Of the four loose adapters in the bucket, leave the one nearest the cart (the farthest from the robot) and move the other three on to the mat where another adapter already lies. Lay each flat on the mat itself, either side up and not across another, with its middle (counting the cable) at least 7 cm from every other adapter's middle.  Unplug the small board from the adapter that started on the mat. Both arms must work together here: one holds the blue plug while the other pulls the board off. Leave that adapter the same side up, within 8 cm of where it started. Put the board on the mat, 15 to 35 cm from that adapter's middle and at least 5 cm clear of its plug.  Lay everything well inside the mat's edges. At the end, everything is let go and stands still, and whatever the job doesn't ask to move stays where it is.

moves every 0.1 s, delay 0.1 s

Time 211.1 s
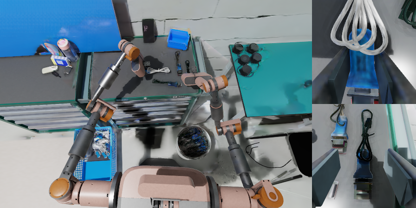C568 R554730391495573568600500508046e593743308 L487739398530595513516509402025e426705327

R496500498502500499500 L505492501500488496490
R491499497503499498500 L508494502500484496490
R487499497504498498500 L508496501501485496490
R486499497505498498500 L508496501501487496490
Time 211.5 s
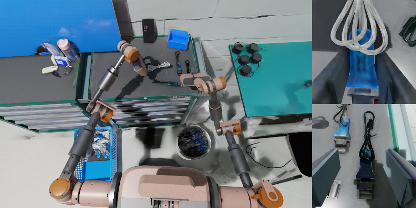C568 R551730390495571570600498509046e592743308 L489736399531593519537507407025e426708326

R488500497504499498500 L506497501501490497490
R487500497504499498500 L506497501501490497490
R486499497505499498500 L507497501501488497490e497505500
R488499497504499499500 L507498501501490497490e497503500
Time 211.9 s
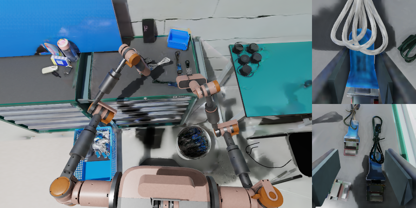C568 R545729389496566575599494510046e591745306 L492735399532591525553505416025e426712326

R488499496504498499500 L507498501501490497490
R487499496504498498500 L506498502500488497490
R488500497504499498500 L506497501500490497490
R488500497504499498500 L507497500501490497490
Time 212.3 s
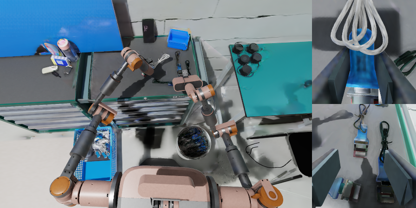C568 R541729388496562579599491512046e589747305 L494734400531590530566502425025e426714326

R486499497504498498500 L507497501501488497490
R487499497504498498500 L507497501501489497490e500501500
R488499497504499498500 L507497501501489497490e499499500
R487500496505499498500 L507497501501489497490
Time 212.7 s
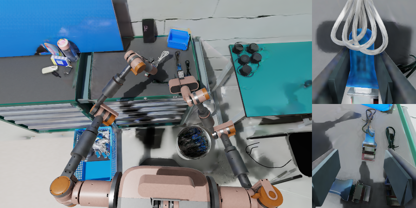C568 R536728387497557582598487513046e587748304 L497733400530588536579499438025e428715325

R487500497504499498500 L506497501501490497490
R487500497504499498500 L507498501500490497490
R486498496505498498500 L508497501500488497490
R488499496504498499500 L507497500501489497490
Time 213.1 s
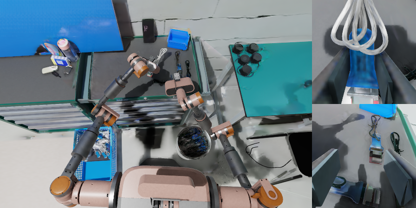C568 R530728386497552585598483514046e586749303 L499732401527587542588495453025e429716325

R488500497504499499500 L506498500501490497490e500497501
R487499497505499498500 L507498501500488497490e501494501
R487499497504498498500 L505497502501490498490
R488500497504498498500 L506496502501490498490
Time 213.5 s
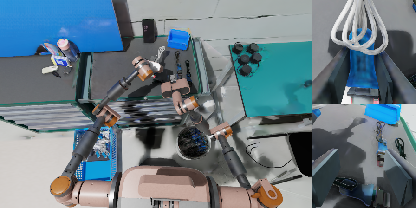C568 R525728385496547588597480515046e584750302 L501732401523586546594491468025e432716325

R488499497504499498500 L507497501500489497490
R488500496504499498500 L507497500500489497490
R492499497 L504498500501494498490e499495501
R493500498502499499500 L504498500501495499490e497494502
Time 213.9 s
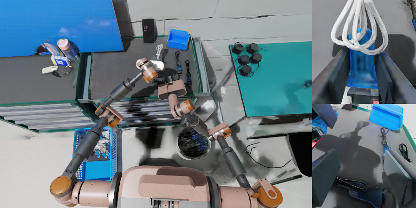C568 R521727384496542590596477515046e583751301 L505731401520585549597487481025e435715324

R492500499502499499500 L503499501500493499490
R491500498503499499500 L504497501501493498490
R492500498 L504498500501493498490
R494500498502500499500 L503499500500495499490
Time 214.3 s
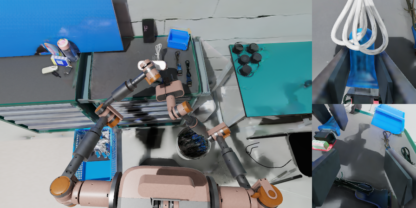C568 R518727383495539592596475515046e582751301 L505730402517584552598485492025e435713324

R495499498502499499500 L504498500500496499490e500492501
R494499498 L503498501500495498490e499492502
R495500499502500499500 L503498501500495499490
R495500499 L502498501500495499490
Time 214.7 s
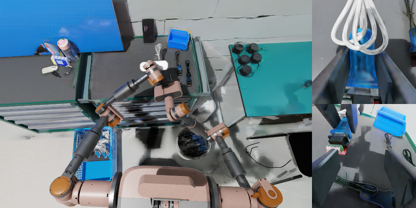C568 R516727383495537593595473515046e582751300 L506730402515584552599483499025e437712324

R495500499502499499500 L503498500501496499490
R496500499 L503499500501497499490
R496500499e496503496 L502499500500497499490
R497500499501500500500e496503496 L502498500e498493501
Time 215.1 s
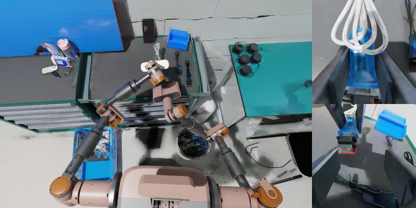C568 R514727382495535594595472515046e581752300 L508730402514583554598481504025e438711324

R497500499 L502498500500498499490e497493502
R498500499
R498500499501500499500 L500499501501498500490
R498500500 L501499500501497500490
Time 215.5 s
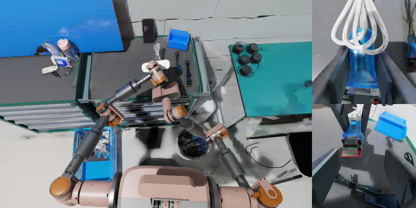C568 R513727382495534594595471515046e580752299 L508729402513583554598481507025e438709324

R497500500 L502499500
R497500499501499500500 L502499500500498499490
R497500499
R498500499 L501499500500498499490
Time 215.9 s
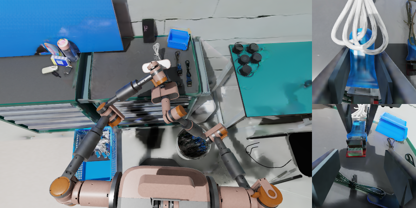C568 R512726382495533594594471516046e580752299 L508729402512583555598480510025e439709324

R498500499 L502499501
R497500500501500500500 L502499500500498499490
R497500500 L501499500500497499490
R498500499 L501498500
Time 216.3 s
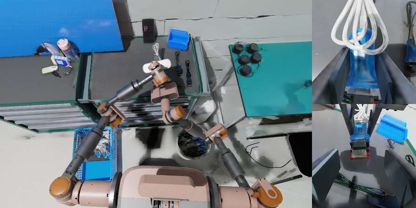C568 R511726382495532595594471515046e579752299 L509729402511583555597479513025e440709324

hold
hold
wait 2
R499504510501500498500
R498506517501500497500
